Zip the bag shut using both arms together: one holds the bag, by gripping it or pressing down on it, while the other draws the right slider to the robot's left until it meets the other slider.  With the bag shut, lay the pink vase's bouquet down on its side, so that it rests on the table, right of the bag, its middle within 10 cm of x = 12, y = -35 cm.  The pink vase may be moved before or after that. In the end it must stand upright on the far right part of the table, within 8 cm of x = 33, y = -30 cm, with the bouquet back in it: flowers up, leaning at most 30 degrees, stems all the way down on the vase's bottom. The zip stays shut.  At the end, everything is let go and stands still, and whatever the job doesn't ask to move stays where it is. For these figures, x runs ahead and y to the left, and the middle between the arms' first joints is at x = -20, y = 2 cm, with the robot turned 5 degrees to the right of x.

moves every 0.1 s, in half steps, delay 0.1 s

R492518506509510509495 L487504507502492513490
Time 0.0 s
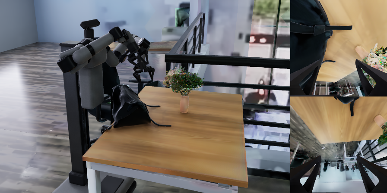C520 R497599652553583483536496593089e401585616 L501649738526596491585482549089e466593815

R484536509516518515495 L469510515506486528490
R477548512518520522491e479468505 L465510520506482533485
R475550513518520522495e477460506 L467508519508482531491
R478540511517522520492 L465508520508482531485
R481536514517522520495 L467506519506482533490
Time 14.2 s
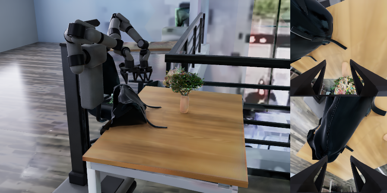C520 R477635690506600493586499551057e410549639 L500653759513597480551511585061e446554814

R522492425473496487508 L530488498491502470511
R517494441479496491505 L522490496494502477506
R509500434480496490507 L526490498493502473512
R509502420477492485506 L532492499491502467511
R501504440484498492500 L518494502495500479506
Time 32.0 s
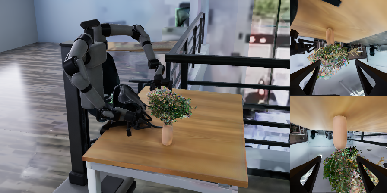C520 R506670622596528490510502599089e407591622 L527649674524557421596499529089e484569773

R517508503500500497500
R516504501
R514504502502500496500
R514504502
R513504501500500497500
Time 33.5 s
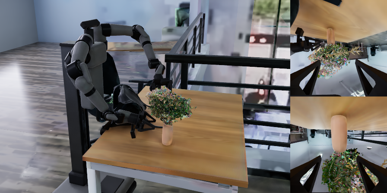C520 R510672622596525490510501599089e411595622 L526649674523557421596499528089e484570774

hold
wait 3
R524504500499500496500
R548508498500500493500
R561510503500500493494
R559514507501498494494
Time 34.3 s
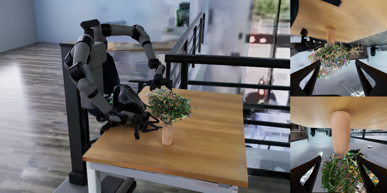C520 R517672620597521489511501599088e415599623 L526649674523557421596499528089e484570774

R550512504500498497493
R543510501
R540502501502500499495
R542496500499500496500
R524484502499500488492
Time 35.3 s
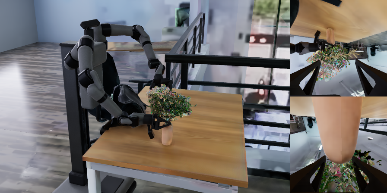C520 R531665620599504490510500599059e423607627 L526649674523557421596499528089e484570774

R500498500499500498460
R500498500499500498468
R500498500497500500480
R500496500498500501480
R500498500500500500480
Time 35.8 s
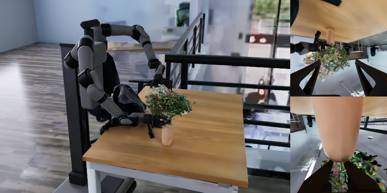C520 R531665620599503490510500599021e423607627 L526649674523557421596499528089e484570774

R499484498
R500468500
R502450499
R500446497
R499436496
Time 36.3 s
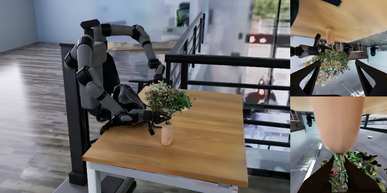C520 R531659621600502491509500600021e421603625 L526649674523557421596499528089e484570774

R499428496
R500418497
R499418496
R499420496e467454492
R499422496e467456492
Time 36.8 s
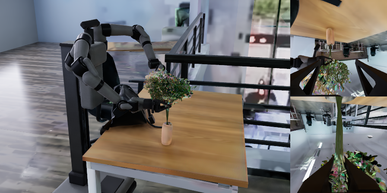C520 R531642621600503491509500600021e417591623 L526649674523557421596499528089e484570774

R498452494
R498480494
hold
hold
hold
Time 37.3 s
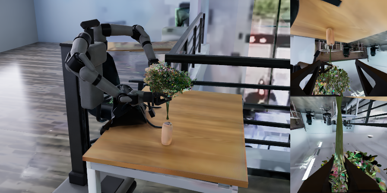C520 R531633620600502490510501600021e412585622 L526649674523557421596499528089e484570774

R470506492505506511490
R443508482509512523490
R441500473507512520490
R442488468506514518490
R437494474508514521490
R440498479507512520490
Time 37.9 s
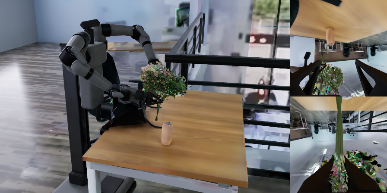C520 R519635617596520483518496598021e402577623 L526649674523557421596499528089e484570774

R441496473507512520490
R435500475509514523490
R445498478507512517490
R445502478507512517490
R437512481510514525490
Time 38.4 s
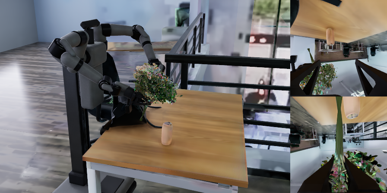C520 R504637612589539475530493595021e390568626 L526649674523557421596499528089e484570774

R447510484508512519490
R451512484511512515490
R445526488517512517490
R454524491513510515490
R457528492517508510490
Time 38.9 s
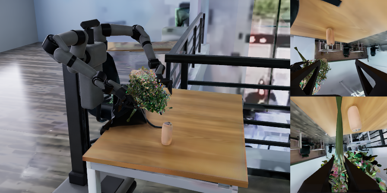C520 R490643608577557471541489590021e382565629 L526649674523557421596499528089e484570774

R454538498526508508490
R458534496522508506490
R458544496521510509490
R456552497524510510490
R460550496521508509490
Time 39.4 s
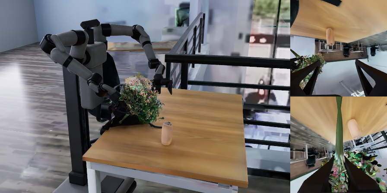C520 R481651608571566478549476584021e379564630 L526649674523557421596499528089e484570774

R459552498521508509490
R457556499524510510490
R462552498521508509490
R460554499523508511490
R458558500525510511490
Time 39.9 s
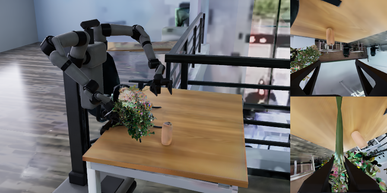C520 R471664607564576486557465574021e381567628 L526649674523557421596499528089e484570774

R464554501521508509490
R472554503520506508490
R475560503522506506490
R484546502515504504490
R492548506511502505490
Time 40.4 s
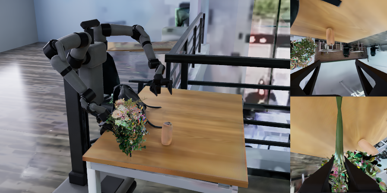C520 R462678607557582496566458562021e385571626 L526649674523557421596499528089e484570774

R504554505507500503490
R504552502
R500544507e512534486
R504520502502500499540e501520492
R498508501500498500540
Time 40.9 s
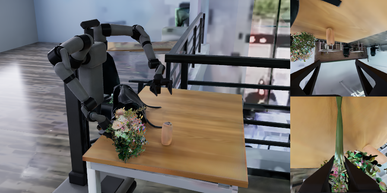C520 R462689607556583499566456560023e389578623 L526649674523557421596499528089e484570774

R491506501501498502533
R497502500500500500513
R497504502
hold
hold
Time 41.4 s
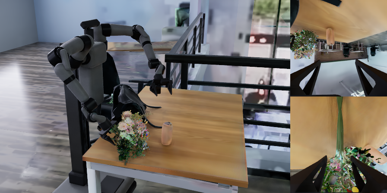C520 R462689607556583500566456560059e389578622 L526649674523557421596499528089e484570774

hold
R486478501
R472456503
R476448505493502510500
R492450506487506519500
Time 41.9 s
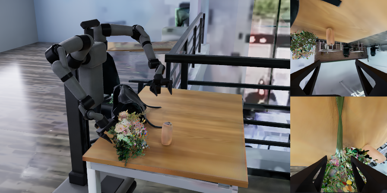C520 R458685608554584499568457560059e386575624 L526649674523557421596499528089e484570774

R503456515484510526500
R504458519484512526500
R501458519483512527500
R500460520484512529500
R503474515492506516500
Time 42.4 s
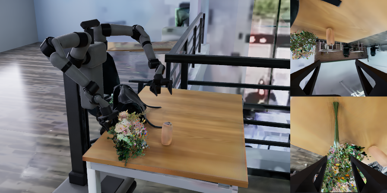C520 R457675611532593482580484557059e380567628 L526649674523557421596499528089e484570774

R505488506
hold
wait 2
R504522495497504507496
R505544486494506512500
R507558485491508514492
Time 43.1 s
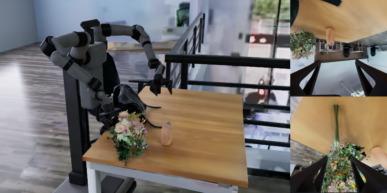C520 R457675612525594477583491555057e381567628 L526649674523557421596499528089e484570774

R508558487491508514494
R509550489496504508500
R510542490
R507538490
R511538492
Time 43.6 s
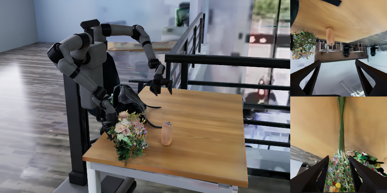C520 R458688608516595472586500552050e390575624 L526649674523557421596499528089e484570774

R510522497499500498460
R506508501499498498460
R506500501499498498464
R504500502500500500480
R503500500500500500480
